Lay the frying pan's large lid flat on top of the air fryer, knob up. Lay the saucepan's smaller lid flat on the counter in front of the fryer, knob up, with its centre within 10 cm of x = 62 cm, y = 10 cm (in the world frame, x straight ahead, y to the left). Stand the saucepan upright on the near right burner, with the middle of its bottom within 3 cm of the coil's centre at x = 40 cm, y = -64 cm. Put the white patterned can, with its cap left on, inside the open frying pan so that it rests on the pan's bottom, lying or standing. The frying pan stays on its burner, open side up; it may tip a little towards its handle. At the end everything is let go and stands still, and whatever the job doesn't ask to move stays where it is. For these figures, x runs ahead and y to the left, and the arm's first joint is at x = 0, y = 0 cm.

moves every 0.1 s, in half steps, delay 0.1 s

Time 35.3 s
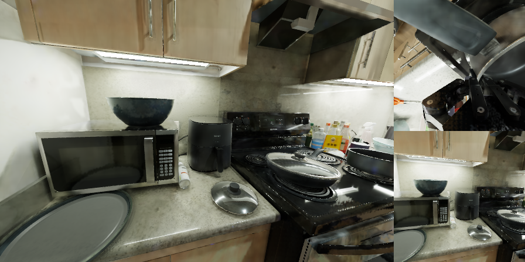C512 R746565385506591542408489537007e661465284

R507516520
R507518520
R507514520
R507510520
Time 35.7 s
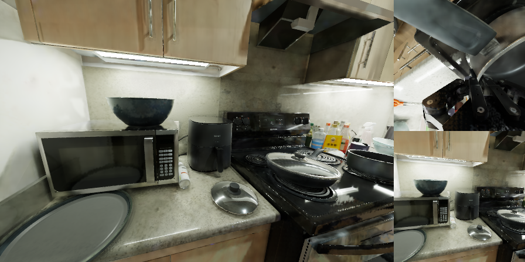C512 R746567385506591542408489537007e661466285

R507508520
R506504522
R507504520503498499538
R508502518503498499538
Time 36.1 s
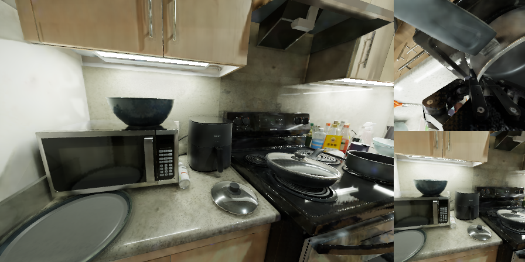C512 R746569386506591542408489536007e662466285

R508502518503498499536
R505508512501498498527
R504514509500498500518
R503516506498496499509
